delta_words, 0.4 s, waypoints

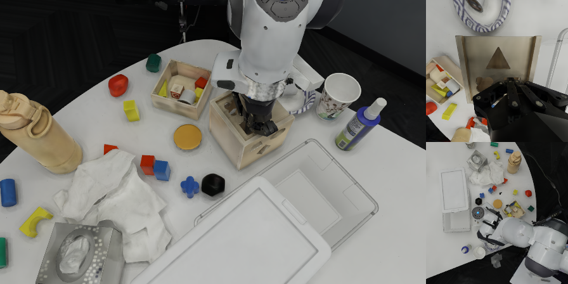R 86 589 332, 0 100 0, 54 0 -84, 0. Camera 704, 0 89 45, 100 0 0

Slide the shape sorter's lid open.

R right 36 down 11 away 28 tipaway 0 close 1
